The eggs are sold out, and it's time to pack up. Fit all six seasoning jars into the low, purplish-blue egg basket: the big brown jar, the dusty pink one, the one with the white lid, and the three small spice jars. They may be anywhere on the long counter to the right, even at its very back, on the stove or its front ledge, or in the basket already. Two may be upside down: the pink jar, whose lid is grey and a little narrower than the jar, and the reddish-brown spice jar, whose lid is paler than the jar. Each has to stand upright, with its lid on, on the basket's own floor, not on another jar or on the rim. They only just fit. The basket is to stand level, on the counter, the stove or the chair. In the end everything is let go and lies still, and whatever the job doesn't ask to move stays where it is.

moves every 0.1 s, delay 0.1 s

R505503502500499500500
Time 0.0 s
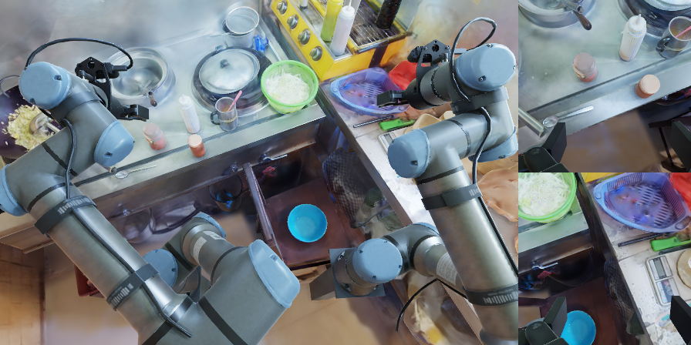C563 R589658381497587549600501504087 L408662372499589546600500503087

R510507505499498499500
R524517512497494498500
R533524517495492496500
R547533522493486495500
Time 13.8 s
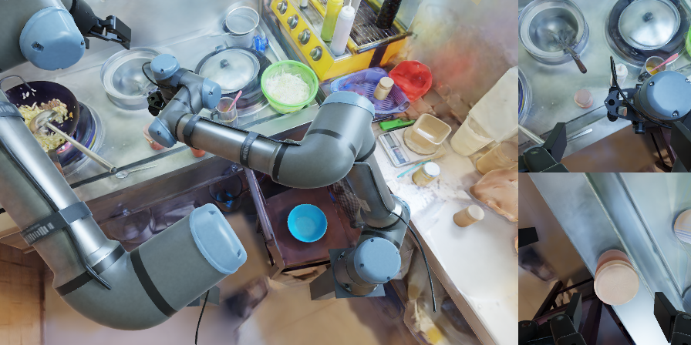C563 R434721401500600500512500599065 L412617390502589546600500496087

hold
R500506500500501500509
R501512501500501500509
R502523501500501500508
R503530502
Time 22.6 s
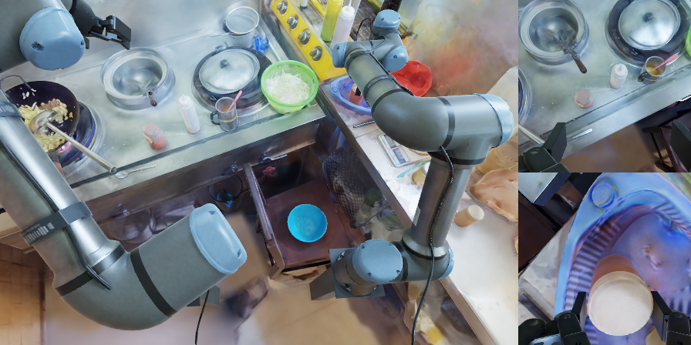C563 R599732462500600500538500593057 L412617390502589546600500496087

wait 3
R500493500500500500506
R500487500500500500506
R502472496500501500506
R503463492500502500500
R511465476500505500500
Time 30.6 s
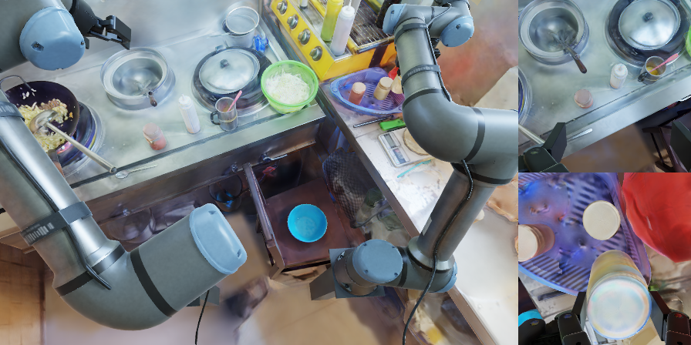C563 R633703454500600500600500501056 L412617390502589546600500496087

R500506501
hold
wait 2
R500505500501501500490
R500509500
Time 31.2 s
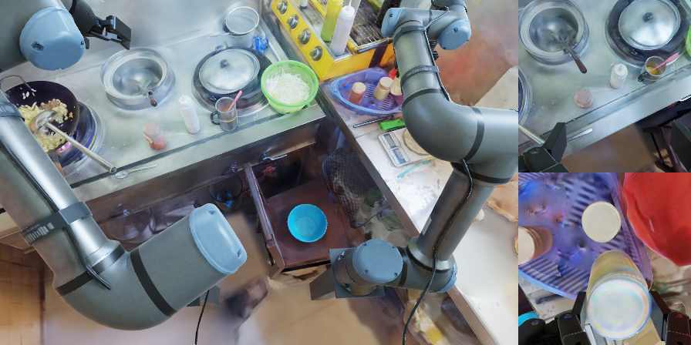C563 R633705454500600500600500501056 L412617390502589546600500496087

R500514499
R500513499
R500517499
R500519500
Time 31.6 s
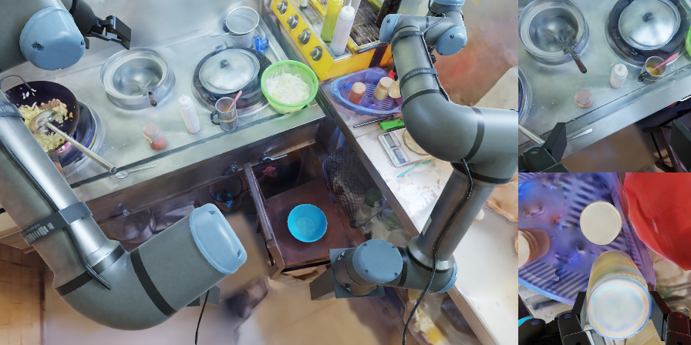C563 R633710454500600500600500501056 L412617390502589546600500496087

R500527500
R500534500
R500538499
R500536500
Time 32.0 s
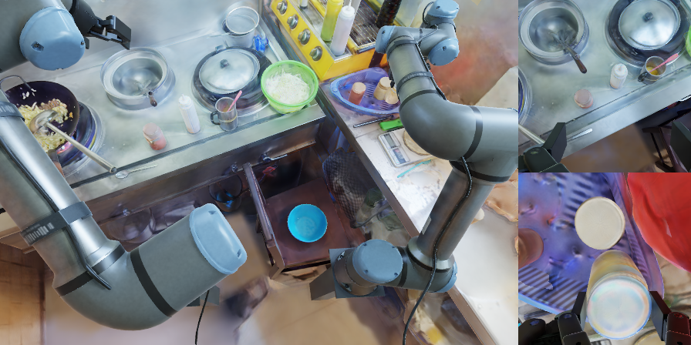C563 R633721454500600501600500501056 L412617390502589546600500496087

R500527499
R500520500
R500512499
R500510500
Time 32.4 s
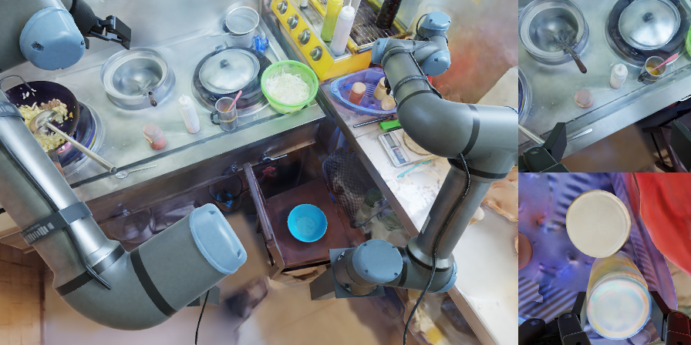C563 R633729454500600500600500501056 L412617390502589546600500496087

R500505499
R500502500
hold
hold
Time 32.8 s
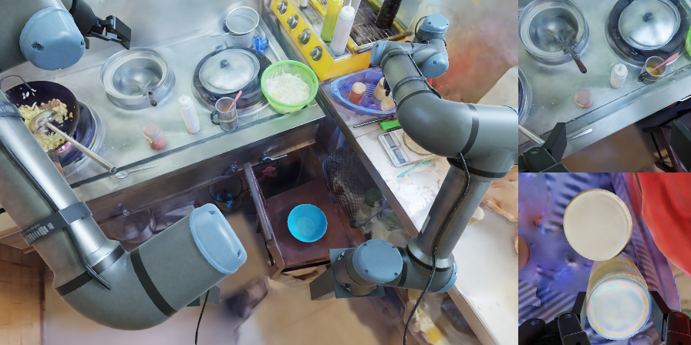C563 R633731454500600501600500501056 L412617390502589546600500496087

hold
R500501499499500500514
hold
R500500500500500500505
hold
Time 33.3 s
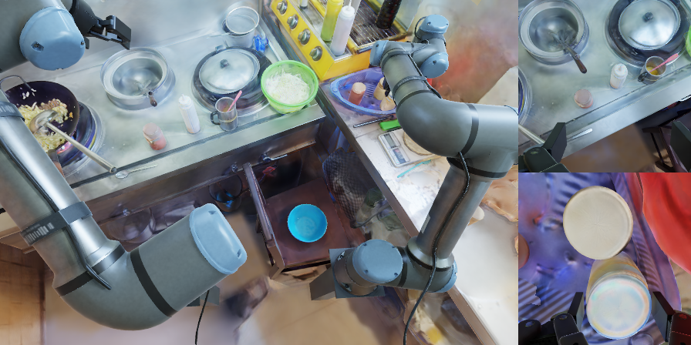C563 R633731454500600500600500501065 L412617390502589546600500496087

R500499501500500500491
hold
hold
hold
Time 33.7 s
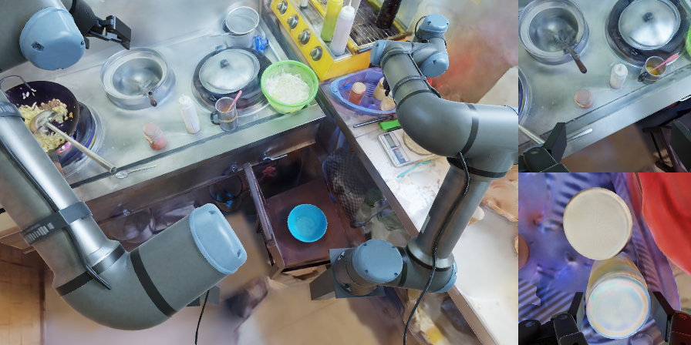C563 R633730454500600500600500501061 L412617390502589546600500496087

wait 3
R500495499500500500506
R500488499500500500506
R502472495500500500506
R503460492
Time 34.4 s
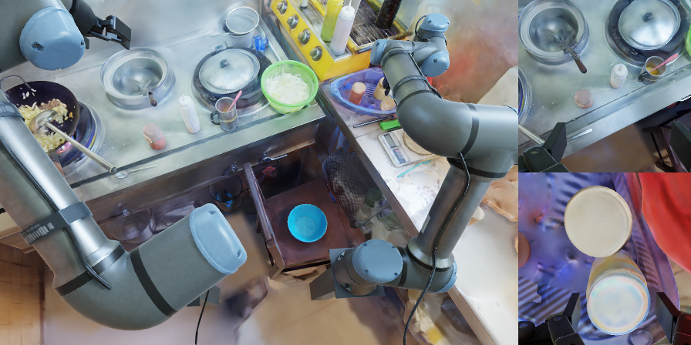C563 R633729453500600499600500501067 L412617390502589546600500496087

R509463474
R513474459501501500500
R519489441
R520495435501502500500
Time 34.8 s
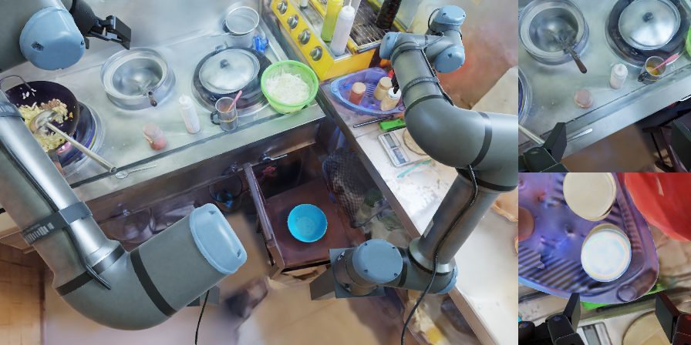C563 R637717441500600500600500500067 L412617390502589546600500496087

R522500430500502500500
R522499429500503500500
R522499429
R522499429501503500500
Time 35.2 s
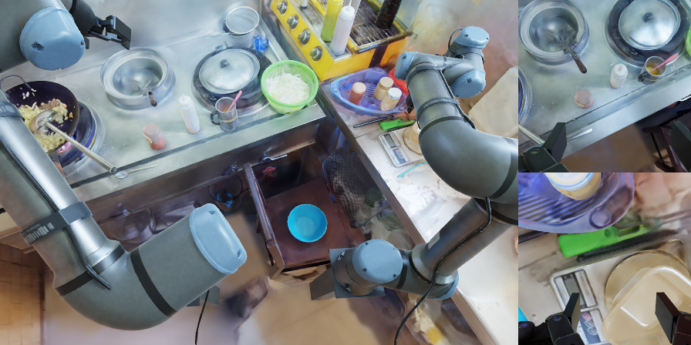C563 R644718418500600499600500497067 L412617390502589546600500496087

R522499430
R522500430500503500500
R522500430500502500500
R522500429500503500500
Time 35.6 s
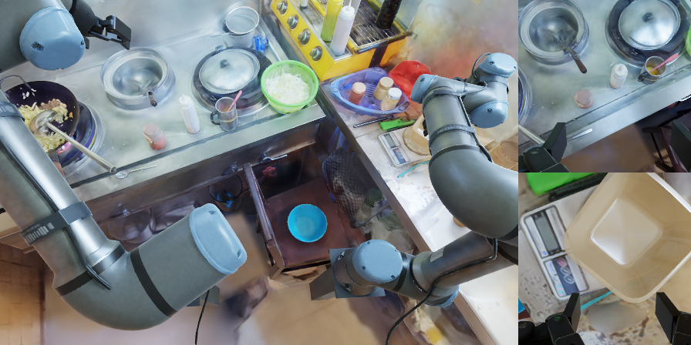C563 R653718393499600500600501494067 L412617390502589546600500496087

R522500429
R521500430500503500500
R521500430
R521500429500503499500
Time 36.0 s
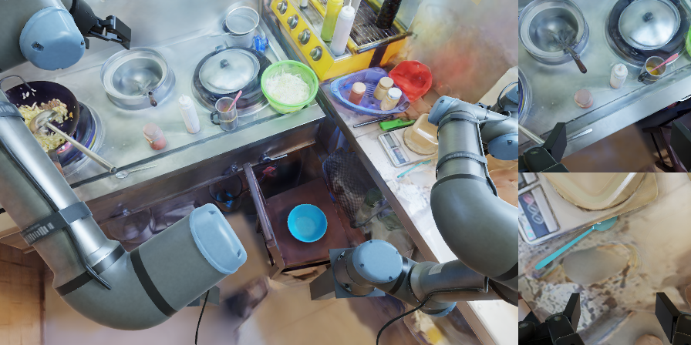C563 R661719367499600499600501491067 L412617390502589546600500496087

R522501429
R522501429500502500500
R520500437
R516500443501502500500
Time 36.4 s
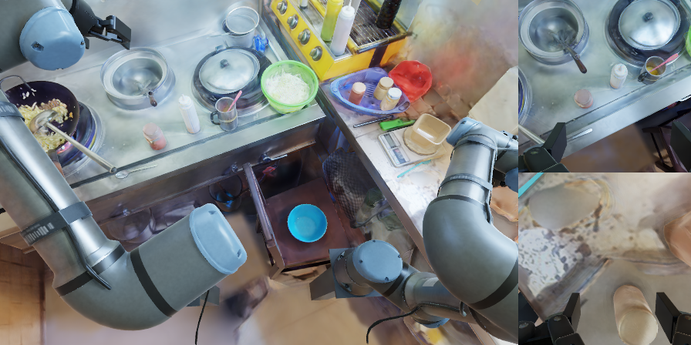C563 R670719339499600499599500488067 L412617390502589546600500496087

R511500461
R508500473
R503499490
R501499495
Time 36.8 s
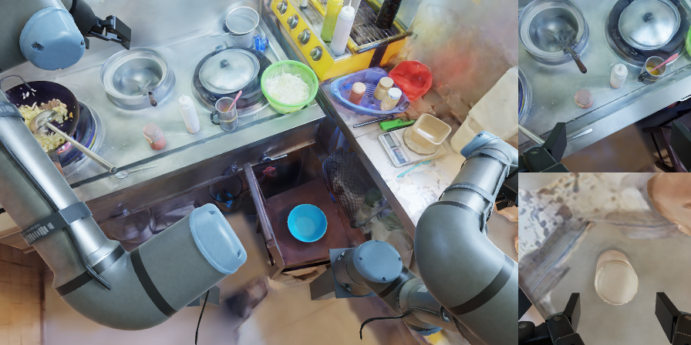C563 R674719329500600500599500487067 L412617390502589546600500496087

hold
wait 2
R500505500500500500505
R500511501500500500505
R500522502
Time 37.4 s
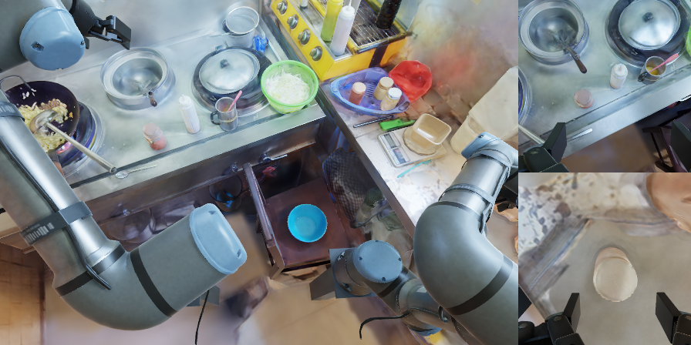C563 R674720328500600500599500487070 L412617390502589546600500496087

R500528502
R500529501
R500525501
R500520500
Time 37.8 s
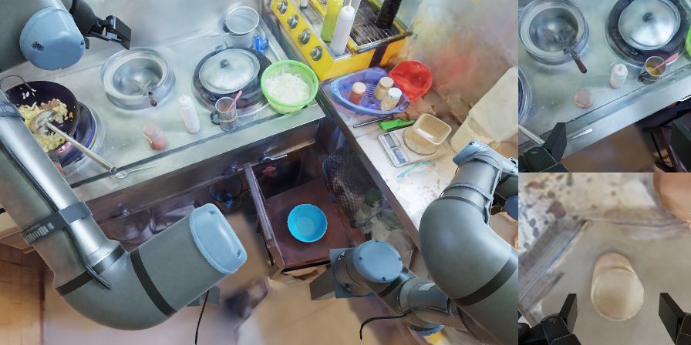C563 R674729329500600500599500487072 L412617390502589546600500496087

R500517500
R500509500
R500504500
hold
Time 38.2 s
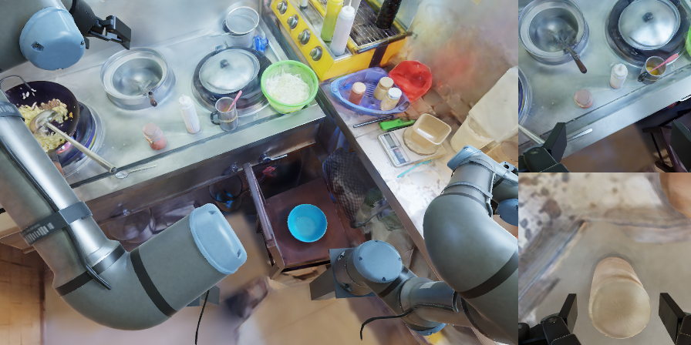C563 R674734329500600500599500487072 L412617390502589546600500496087

hold
R501500500500500500460
R501500500500500500460
R500500500500500500460
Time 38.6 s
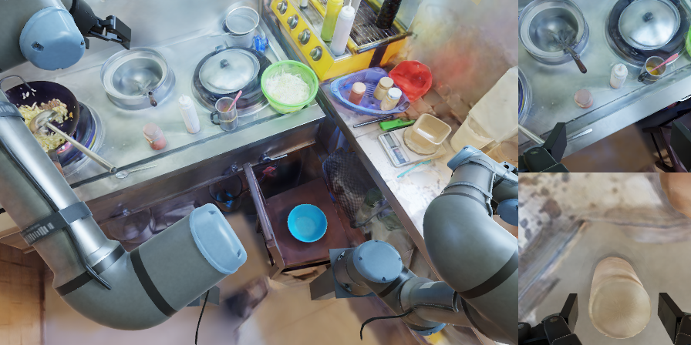C563 R674734329500600500599500487063 L412617390502589546600500496087

R500499501500500500460
R500499500500500500460
R500499500500500500460
R501500500500500500460
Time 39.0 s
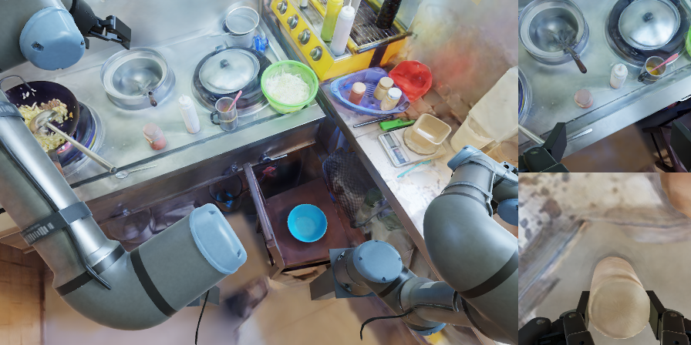C563 R674734329500600500599500487050 L412617390502589546600500496087

hold
R500493500
R500487500
R496472504500502500490
R493462509500504500490
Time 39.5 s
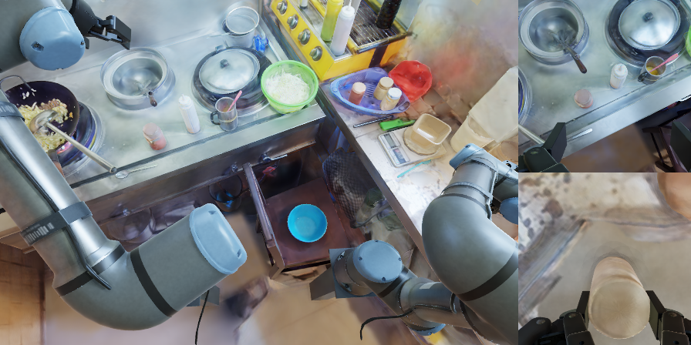C563 R674730329500600500599500487050 L412617390502589546600500496087

R480463523500508500490
R469473535500511500490
R457485548500516500490
R453488553500518500490
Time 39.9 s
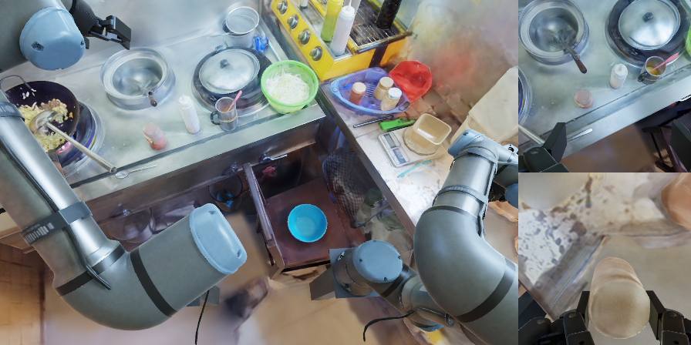C563 R664719339500600500597500474050 L412617390502589546600500496087

R450492555500521500490
R449493554500522500490
R449493555500524500490
R450492556500525500490
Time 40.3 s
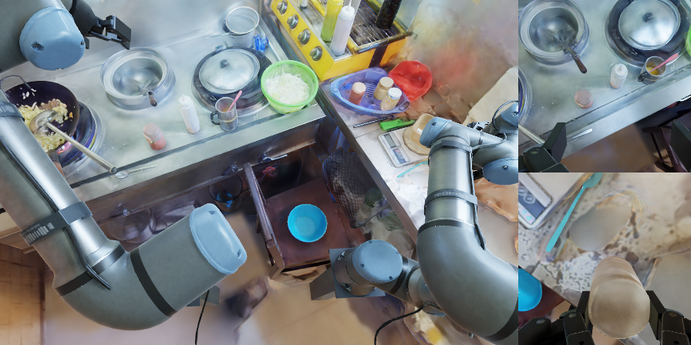C563 R645716359500600500586500449050 L412617390502589546600500496087

R452492558500527500490
R454491559500528500490
R456491560500528500490
R458491561500528500490
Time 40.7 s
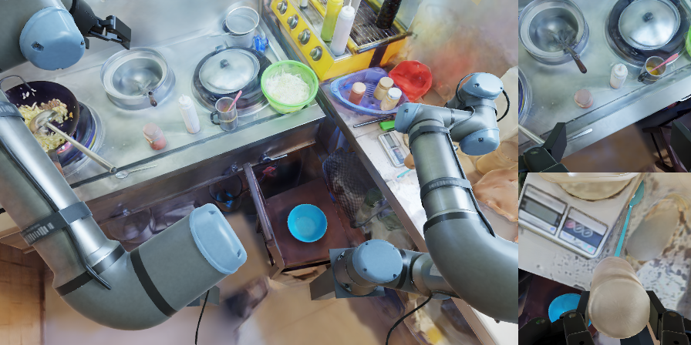C563 R628713380500600501563501422050 L412617390502589546600500496087

R461490563500529500490
R464489565499530500490
R467489567499529500490
R469489568500529500490
